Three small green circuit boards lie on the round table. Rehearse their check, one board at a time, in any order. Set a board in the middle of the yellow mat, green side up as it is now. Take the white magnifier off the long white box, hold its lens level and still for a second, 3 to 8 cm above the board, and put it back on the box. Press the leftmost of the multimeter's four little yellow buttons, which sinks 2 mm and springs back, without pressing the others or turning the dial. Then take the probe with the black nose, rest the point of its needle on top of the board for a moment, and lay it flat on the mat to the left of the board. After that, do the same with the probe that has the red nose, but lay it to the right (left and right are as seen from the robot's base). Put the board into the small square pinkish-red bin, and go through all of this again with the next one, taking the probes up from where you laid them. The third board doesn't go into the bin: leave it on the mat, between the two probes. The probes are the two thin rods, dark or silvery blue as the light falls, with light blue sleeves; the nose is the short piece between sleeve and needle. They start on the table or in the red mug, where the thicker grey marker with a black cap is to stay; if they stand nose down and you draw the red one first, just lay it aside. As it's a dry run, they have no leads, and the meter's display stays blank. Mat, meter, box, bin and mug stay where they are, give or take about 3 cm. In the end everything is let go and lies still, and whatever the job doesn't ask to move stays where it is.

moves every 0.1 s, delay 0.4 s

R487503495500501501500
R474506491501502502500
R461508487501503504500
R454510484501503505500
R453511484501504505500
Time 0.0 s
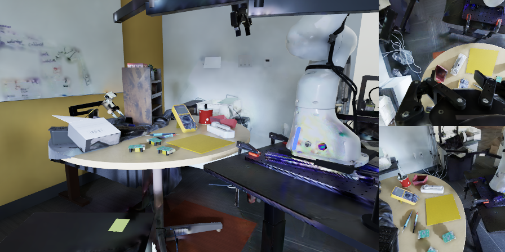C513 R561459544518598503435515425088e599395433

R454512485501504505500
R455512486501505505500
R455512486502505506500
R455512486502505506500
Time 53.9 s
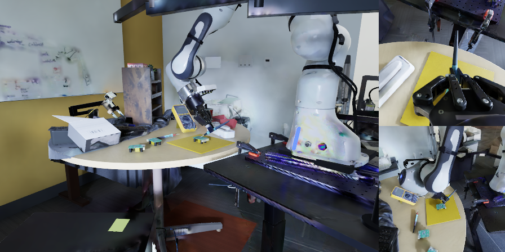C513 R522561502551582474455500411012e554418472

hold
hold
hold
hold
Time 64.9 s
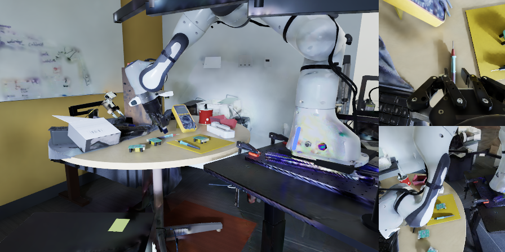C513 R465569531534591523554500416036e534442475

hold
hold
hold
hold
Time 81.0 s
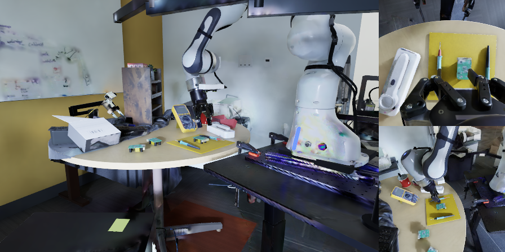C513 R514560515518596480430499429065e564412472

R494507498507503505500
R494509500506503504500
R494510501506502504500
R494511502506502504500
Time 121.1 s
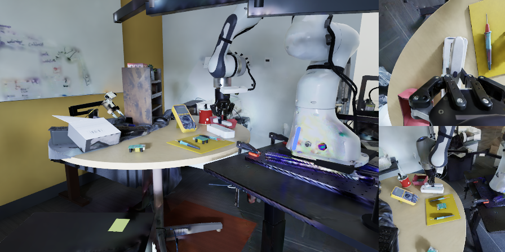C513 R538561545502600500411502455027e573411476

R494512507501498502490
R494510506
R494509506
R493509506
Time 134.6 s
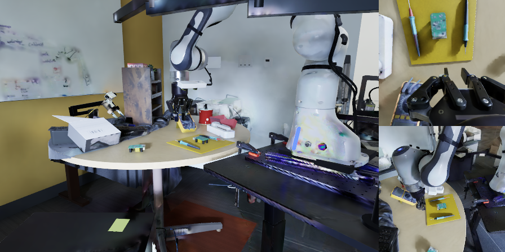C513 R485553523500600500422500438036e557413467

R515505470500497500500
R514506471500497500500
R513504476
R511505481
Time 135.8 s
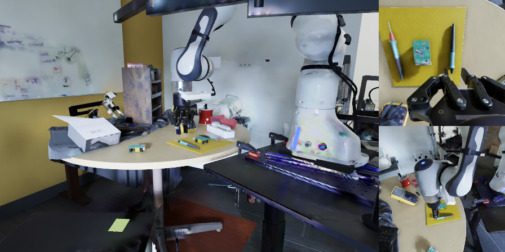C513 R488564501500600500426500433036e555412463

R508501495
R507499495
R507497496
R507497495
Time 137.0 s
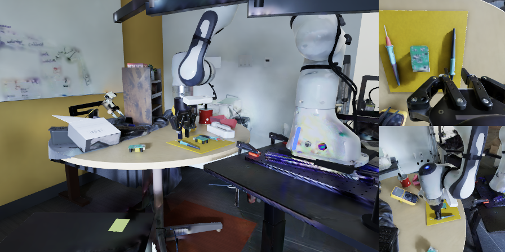C513 R490567498500600500427500432036e553413463

hold
hold
hold
hold
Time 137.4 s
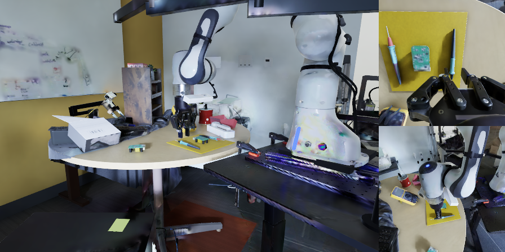C513 R490566498500600500427500432036e554413463

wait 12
R500510499500498500500
R501519497500497500500
R502523496500497500500
R500523498
R497517500
R496512502501499503500
R495506502501499503500
R496503502501499503500
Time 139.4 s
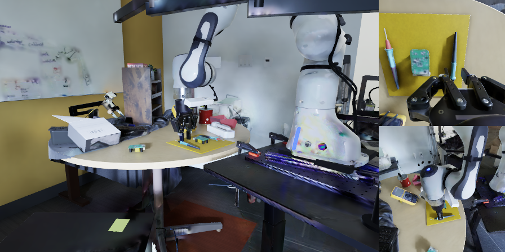C513 R492570497502600499428501431036e553414464

R496501502
R496500502
R497500502
R497500502
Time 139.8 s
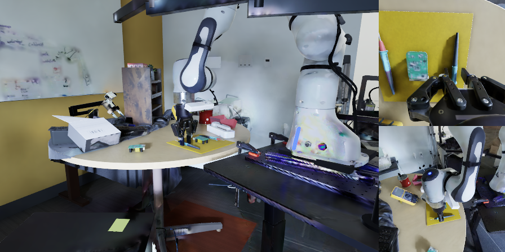C513 R492574497502600499428500431036e550417465

R498501502
hold
R501501500501499500464
R502500500500499500464
R502499500500499500467
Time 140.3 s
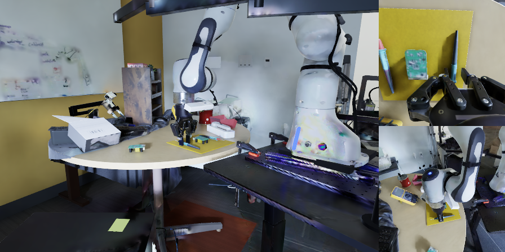C513 R491574497500600499428500431036e550417466

R502499499500500500477
R502499499500500500487
R502499499500500500489
R503485499498500498489
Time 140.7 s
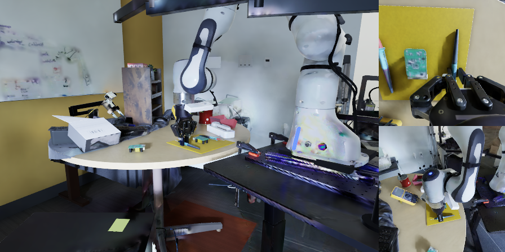C513 R491575497500600500428500430019e550417466

R504471499496500496489
R513461498491500491490
R520454498487501488490
R528456498483502486490
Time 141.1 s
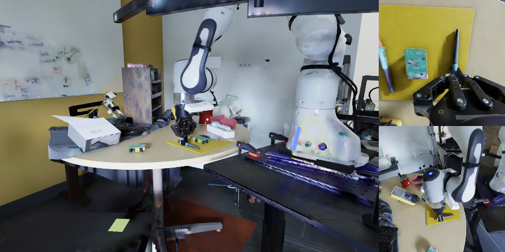C513 R491575497500600500429500430012e550417466

R533461497482502485490
R537470495481502484490
R535477493481502485490
R523484492485502489490
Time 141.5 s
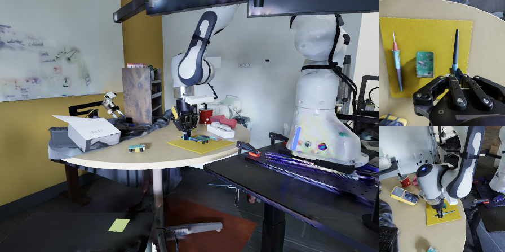C513 R494569498507600495429501429012e554414465

R518488493486502491490
R516492493487502492490
R515495494488502492490
R512496496489502493490
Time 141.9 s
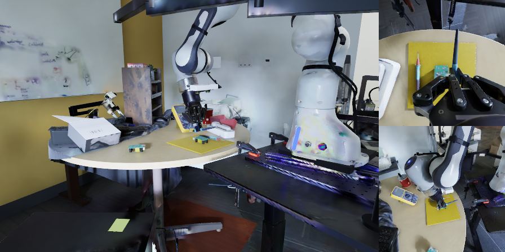C513 R508559498525594478428502430012e559411465

R506497497491502495490
R502500497492502496490
R500502497493502496490
R499504497493501496490
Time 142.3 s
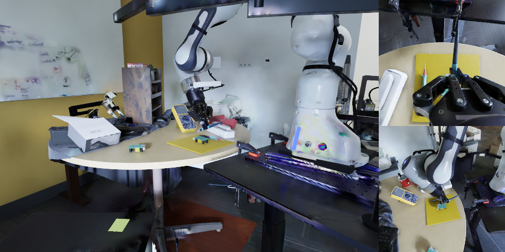C513 R516557497533589469428502430012e560411467

R499505497493501496490
R499505498493502497490
R499504499494502497490
R498501499495502498490
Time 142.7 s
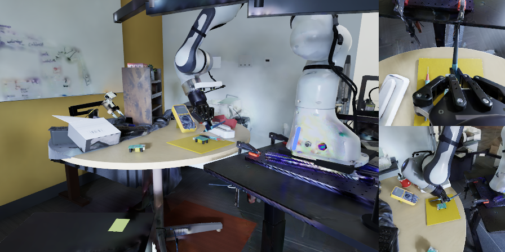C513 R519558497536586464428502431012e559413470

R496499499496502498490
R495496498496501499490
R495495498497501499490
R495495498497501499490
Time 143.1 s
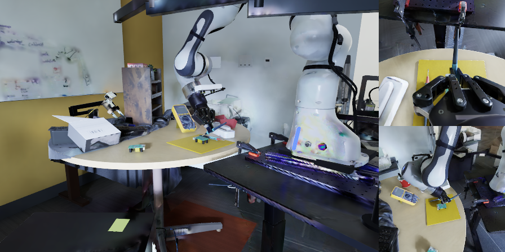C513 R520561497538584462428501431012e558415472

R495495498497501499490
R494496498497501499490
R495498498
R496500498
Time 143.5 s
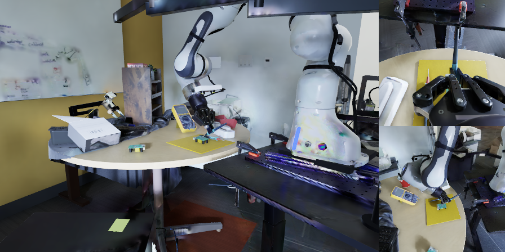C513 R521561497539583461428501431012e557416473

R498501498
R499501498
hold
hold
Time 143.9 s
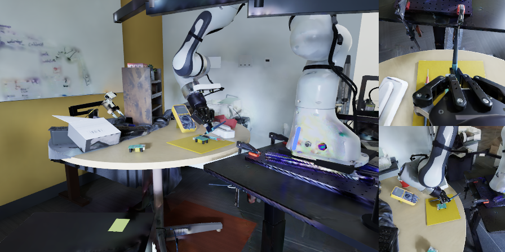C513 R520560497540582459427500431012e557417473

hold
hold
R501502500
R501505500
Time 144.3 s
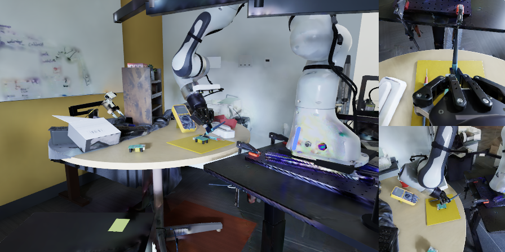C513 R519560497540582458427500431012e556417473

R501508500
R500508500
R500507501
R499506502
R499505503
R498504503
R498504503
R498504503
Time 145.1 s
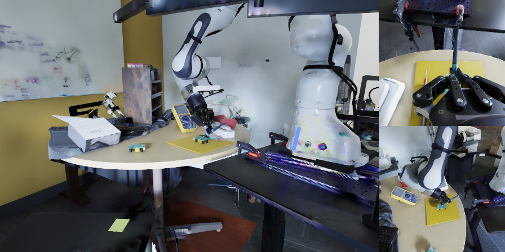C513 R520561496540581457427500431012e556418474

R498504503
R498504503
R498504503
R498504503
R498504503
R498504503
R493494503504501504490
R488484503507501507490
R475485502512501511490
R469484496515500513490
R467489490517500514490
R467494486517501514490
R470501486517502514490
R473506488517502514490
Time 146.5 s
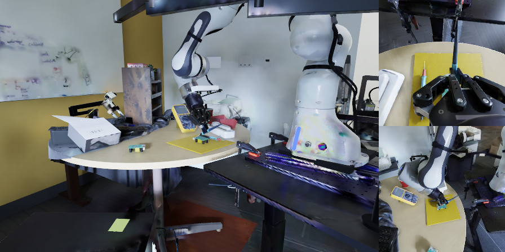C513 R513562499533587463427499431012e556417472

R480511490517502513490
R487513492515502511490
R493513493513501509490
R501508495509501505490
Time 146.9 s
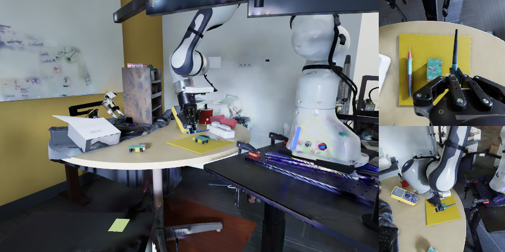C513 R499563499517596479428498431012e556413467

R505509497506501502490
R507509499505501501490
R507510499504501501490
R507510498504501501490
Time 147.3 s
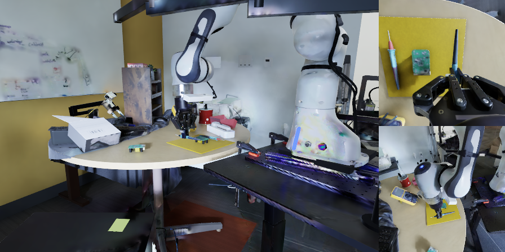C513 R491568497503600493428498431012e554414465

R507507497
R507506497
R507506497
R507505497
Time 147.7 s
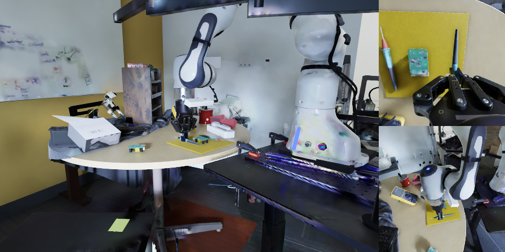C513 R491571497499600498428498431012e552415465

R507505497
R507504497
R506502497
R506500498
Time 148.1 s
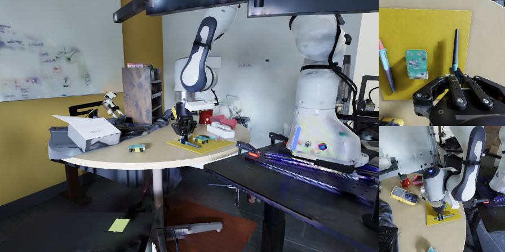C513 R491573497498600499427498431012e551416465

R506500498
R506500498
R506500498
R506500498
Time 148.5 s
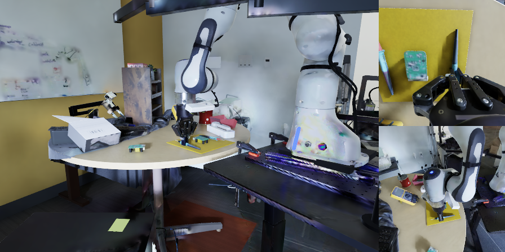C513 R491575497498600499427498431012e550417466

R506500498
R506500497
R506500497
R503499499500500499525
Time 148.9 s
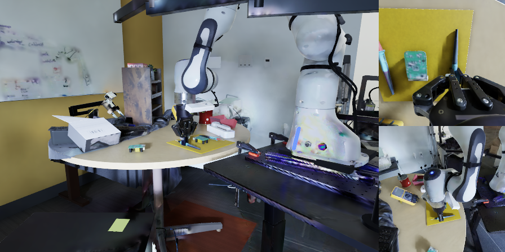C513 R491575497499600500427499431012e550417466

R501499500500500499525
R501499500500500499524
R500498500500500499515
R500484500499500499506
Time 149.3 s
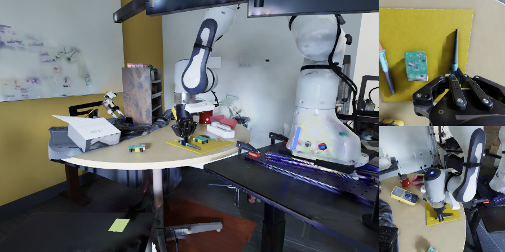C513 R491575497499600500427499431012e550417465

R500471500
R504459503498500497500
R509451506496500495500
R518456514493500493500
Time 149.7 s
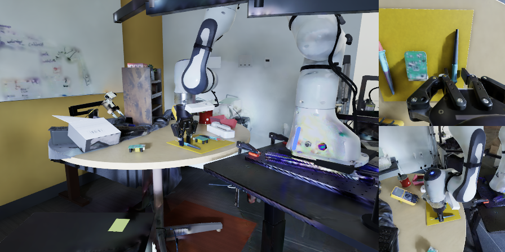C513 R491575497499600500427499431037e550417465

R526464521490500492500
R531475526488499492500
R532484528487499492500
R531490527486498492500
